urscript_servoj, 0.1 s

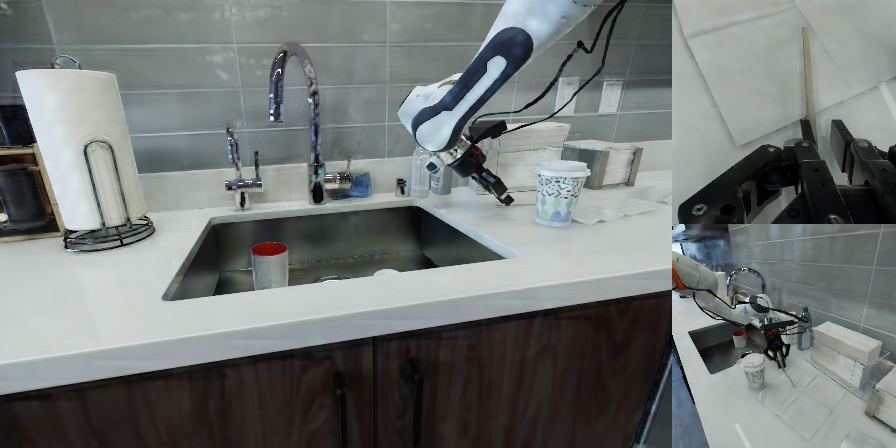R joints 6 45 -11 -80 -32 99 -52, 621 -185 21, -38 -61 -69, -86 51 2, 20. Camera 123 531 231, 85 -43 -32, -46 -89 -4
servoj([0.1042, 0.7873, -0.1962, -1.3927, -0.5541, 1.7349, -0.8990])
rq_move(198)

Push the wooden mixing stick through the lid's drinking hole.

servoj([0.0997, 0.8018, -0.1949, -1.3884, -0.5510, 1.7610, -0.8847])
rq_move(255)
